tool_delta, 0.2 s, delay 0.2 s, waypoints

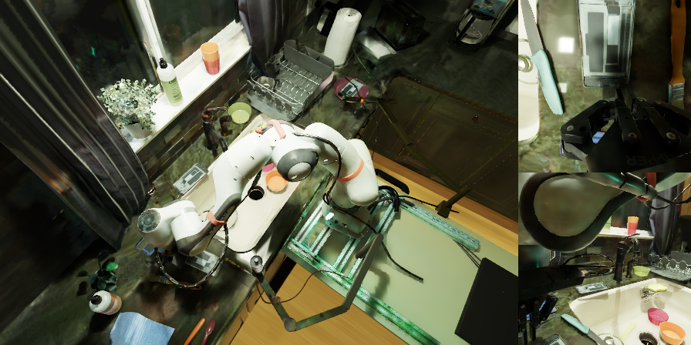R -321 1150 327, 0 100 0, -42 0 -91, 13. Camera 1182, 0 85 52, 100 0 0

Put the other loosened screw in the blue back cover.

R513501498500499500501
